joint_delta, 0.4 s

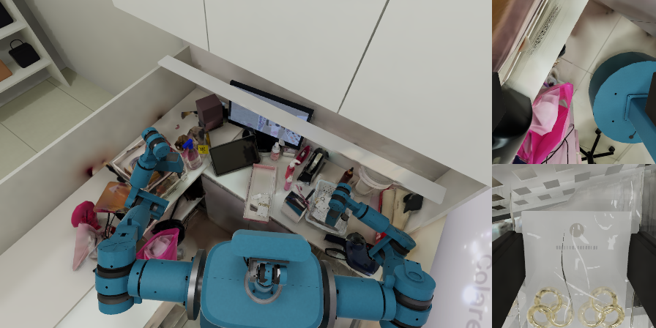R joints 140 -67 27 99 52 -113 6, 403 -373 42, -4 -17 -98, -84 54 -6, 51. L joints -132 -79 114 -114 -42 141 -46, 470 405 230, 4 -3 -100, -2 -100 3, 72. Camera -110 48 1288, 53 2 -85, 8 -100 2

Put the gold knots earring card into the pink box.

R512501512517516476509497
